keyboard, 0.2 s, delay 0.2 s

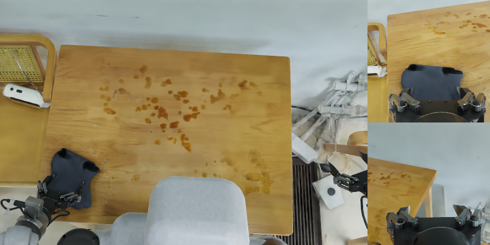R 441 1232 295, -28 58 77, 94 1 33, 88. L -350 1377 261, 22 68 70, 95 1 -31, 88. Camera 1414, 0 95 31, 100 0 0

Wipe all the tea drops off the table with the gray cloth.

L> f6
